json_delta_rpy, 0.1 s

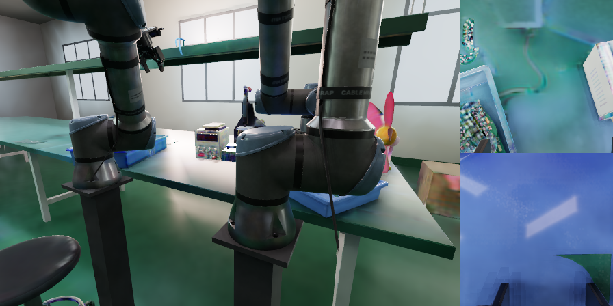R 366 -346 21, 0 -1 -100, 52 -86 1, 61. L 365 365 416, 45 0 -89, 1 -100 1, 88. Camera -422 -451 302, 85 46 -25, 47 -88 0

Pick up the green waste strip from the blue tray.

{"right": {"position": {"x": 0.6, "y": -3.1, "z": 0.5}, "grip": 0.57}}
